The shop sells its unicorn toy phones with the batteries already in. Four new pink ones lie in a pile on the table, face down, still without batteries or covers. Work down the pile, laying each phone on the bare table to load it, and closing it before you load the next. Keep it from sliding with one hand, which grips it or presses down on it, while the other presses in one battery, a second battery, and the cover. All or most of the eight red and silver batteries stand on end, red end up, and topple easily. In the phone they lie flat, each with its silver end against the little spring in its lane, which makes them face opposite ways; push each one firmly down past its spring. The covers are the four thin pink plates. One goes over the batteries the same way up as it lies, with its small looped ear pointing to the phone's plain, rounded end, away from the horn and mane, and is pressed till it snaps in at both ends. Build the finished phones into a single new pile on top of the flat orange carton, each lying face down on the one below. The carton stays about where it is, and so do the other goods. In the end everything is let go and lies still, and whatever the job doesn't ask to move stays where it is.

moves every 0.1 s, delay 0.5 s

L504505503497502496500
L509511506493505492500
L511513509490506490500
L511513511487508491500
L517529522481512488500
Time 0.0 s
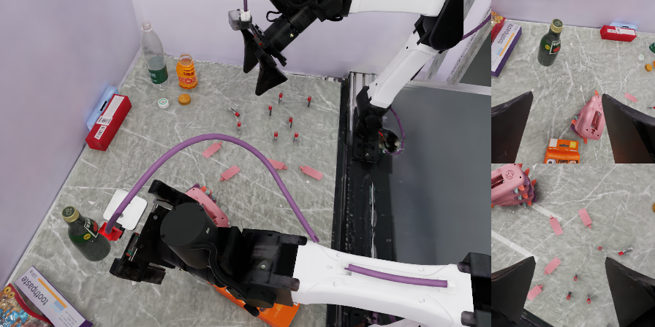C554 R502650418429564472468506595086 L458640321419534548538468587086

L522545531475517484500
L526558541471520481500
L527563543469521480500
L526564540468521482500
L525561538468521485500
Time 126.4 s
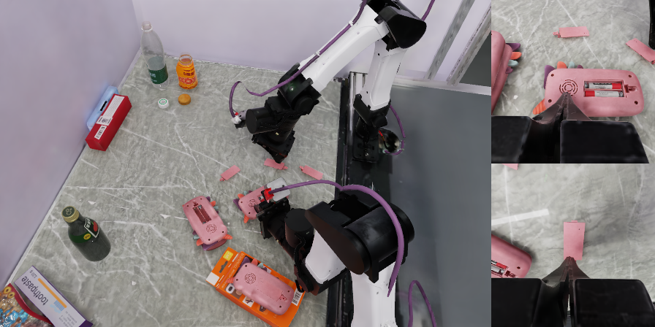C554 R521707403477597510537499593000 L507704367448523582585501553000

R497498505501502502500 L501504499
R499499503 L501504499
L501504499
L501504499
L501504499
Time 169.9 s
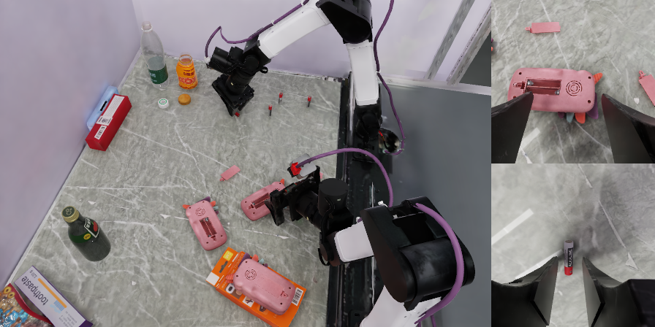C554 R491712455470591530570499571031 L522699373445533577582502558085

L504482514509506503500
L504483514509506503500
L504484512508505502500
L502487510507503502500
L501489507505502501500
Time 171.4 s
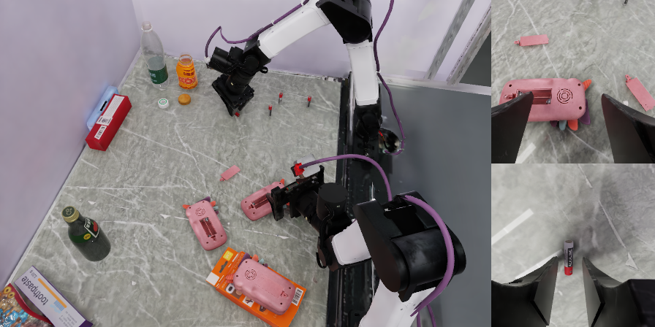C554 R491712455470591530570499571031 L523697376451526583586501550085

R500500499500500500491 L501506500503496501460
R500500499500500500491 L502509499502497500460
R500500499500500499491 L503510498502497500474
R504496499500501498491 L504509497
R507491498499501497491 L505511496501499500500
R508485493499498496491 L505512495
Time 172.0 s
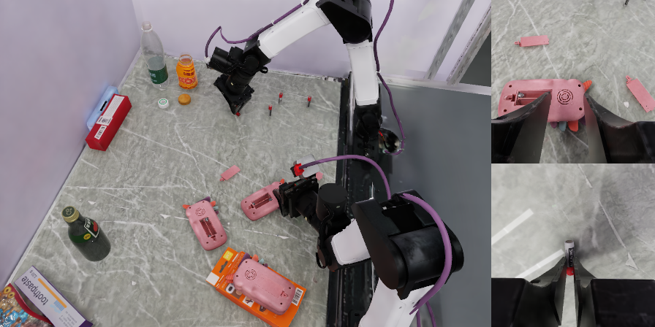C554 R491712455470591530570499571009 L523697376451525583586500551034

R509479487499496496491 L505511495
R511475469497483494491 L504509495500499499500
R510472453496471494491 L504509495
R511471436494462493491 L504508494
R514472427493459492491 L504509494498499499500
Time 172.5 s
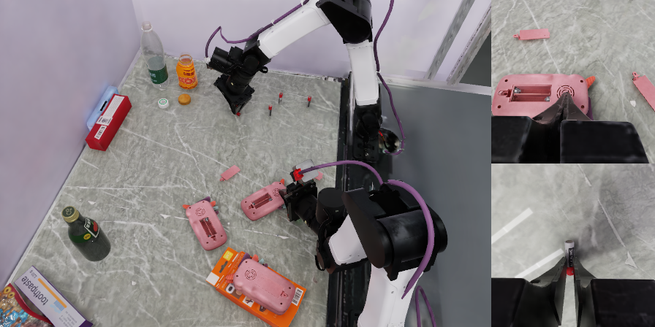C554 R492712455472591530570498571009 L523702376449524582585501552000

R516474425493459491491 L505509493498499498500
R517476425494460491491 L505509493497499498500
R517478426496462491491 L505509493497499498500
R518480427497465492491 L505509493497499498500
R519484427498466491491 L505509493497499498500
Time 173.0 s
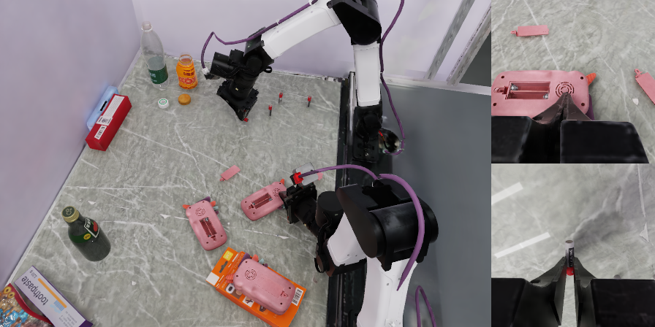C554 R497706441475595520550495586009 L523704377449523583585501552000

R521489428499467490491 L504509493497499498500
R520495428500466489491 L503509494497500498500
R519498428501466489491 L502508495497500498500
R515503439500471491491 L502508496496500499500
R510506449500476494491 L501508497496500499500
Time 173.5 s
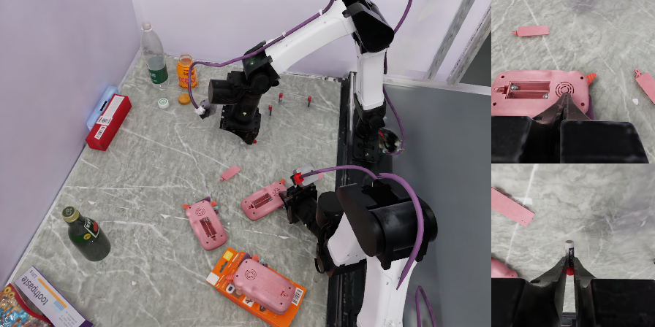C554 R502700411479598504504497600009 L523704376449523583585501553000

R508510467500483495491 L501508497496500499500
R505510476501487496491 L501508497496500499500
R503508484500491497491 L501508497496501499500
R503505488500494497491 L501508497496501499500
R502501491499495498491 L501507497497501499500
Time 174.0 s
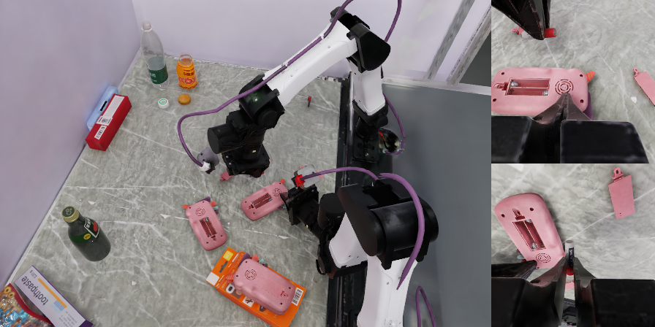C554 R507699382488599497462498593009 L524704376448523582585500553000

R502499493499496498491 L501506498
R502498494499497499491 L501506498
R502498495 L501505499
R502498495 L501505498
R502498495 L501505499
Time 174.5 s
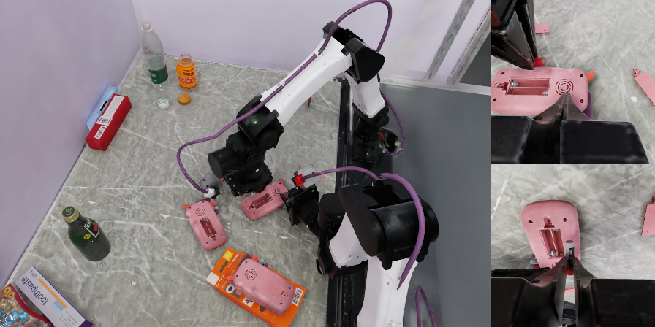C554 R508703376492600498451498587009 L524704376448523582584500553000

R501499496 L501505499
R501500498 L501504499
L501504499
L501504499
L501504500
L501504500
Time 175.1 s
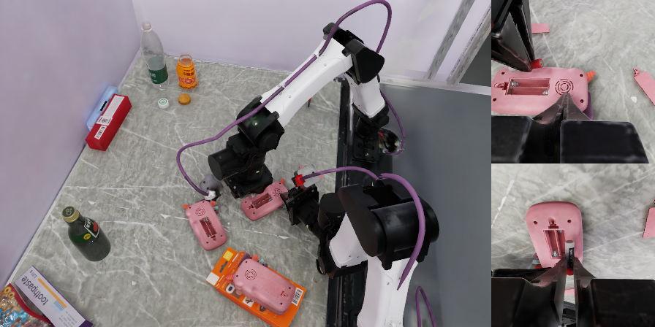C554 R508702375491600498450498586009 L524704376448523582584500553000

L501504500
R500501499 L502504499
R500501497 L502504499
R501503495499498500491 L501504499
R501505492 L501503500
R501505493 L501503500
R500506494 L501503500
R499506496 L501504499
R498507497 L501504500
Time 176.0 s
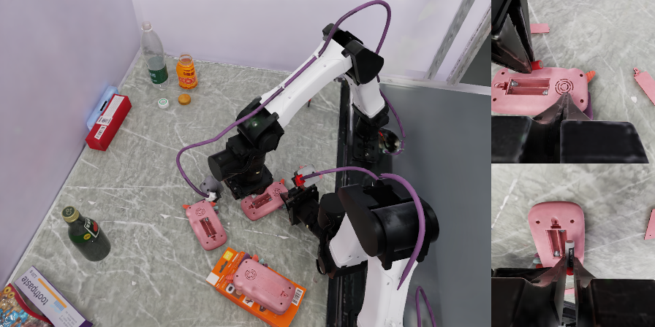C554 R509703374492600497449498586009 L524704376448523582584500553000

R499507498500500501492 L501504500
R500507499 L501503500
R501507500 L501504499
R501505500 L501504499
R500504500 L501504499
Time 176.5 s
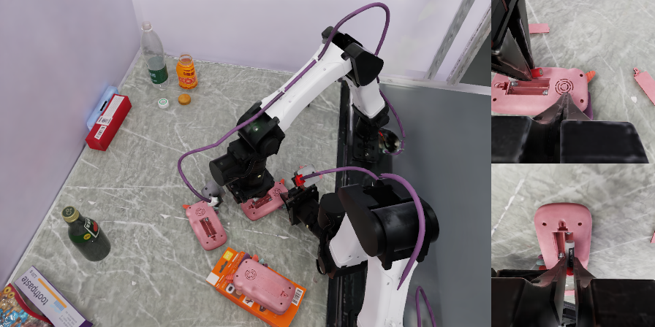C554 R510704373493600497447499585009 L524704376448523582584500553000

R500504500 L501503500
R501504500 L501503500
R502504501 L501503500
R502503501 L501504499
L501504500
L501504500
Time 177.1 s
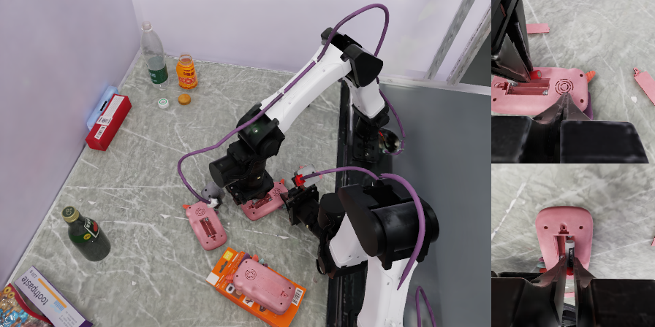C554 R509705372493600497447499585009 L524704376448523582584500553000

L501503500
L501504499
L501504499
L501504499
R500499500500500500514 L501503500
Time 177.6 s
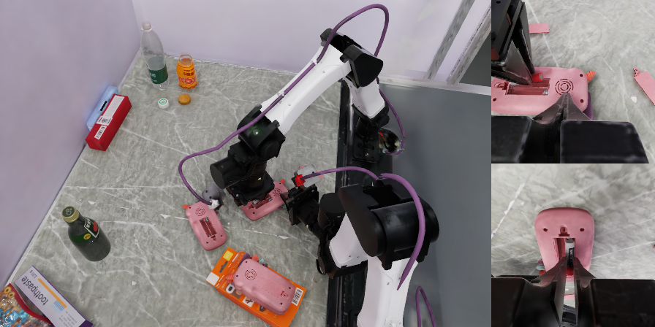C554 R510706372493600497447499585009 L524704376448523582585500553000

R500499500500500500508 L501503500
R500499500500500500506 L501503500
L501504499
L501504499
L501504499
L501503500
R499499500 L501503500
R497499499 L501503500
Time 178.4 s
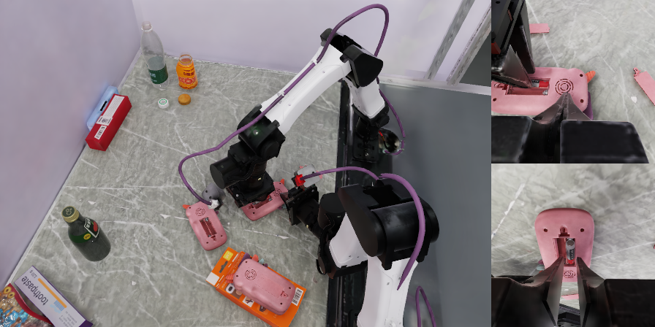C554 R510706372493600497447499585017 L524704376448523582585500553000

R495498498499500501500 L501504499
R492498498 L501504500
R491497498 L501503500
R491497497 L501504500
R493498498 L501504499
R495499499 L502504499
R496499499 L501504499
R496499499 L501503500
R497499499 L501503500
L501503500
L501504499
